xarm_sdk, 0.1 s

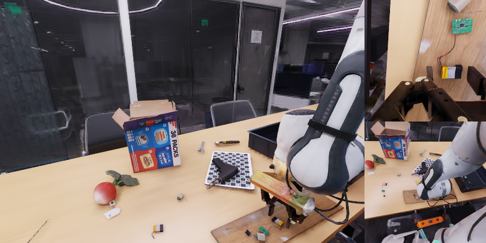R 331 19 36, 1 0 -100, 99 12 1, 52. Camera 106 480 506, 83 -46 -32, -49 -87 -2
arm.set_servo_cartesian([331.1, 18.6, 36.0, 179.6, -0.2, 96.8])
arm.set_gripper_position(500)

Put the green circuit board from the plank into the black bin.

arm.set_servo_cartesian([337.4, 15.0, 25.9, 180.2, 0.0, 97.6])
arm.set_gripper_position(508)
